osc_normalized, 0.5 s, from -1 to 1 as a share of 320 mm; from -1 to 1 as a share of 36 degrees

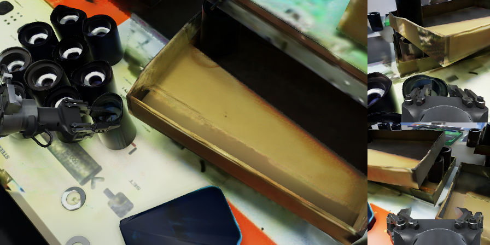R 405 -447 184, 73 31 -61, 37 -93 -3, 89. L 417 161 117, 73 -44 -52, -51 -86 0, 34. Camera 199 -221 816, 39 31 -87, 63 -78 0

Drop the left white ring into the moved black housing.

[0.000, 0.000, 0.000, 0.000, 0.000, 0.000, -1.00, -0.059, 0.008, 0.092, 0.054, 0.093, -0.089, 0.09]
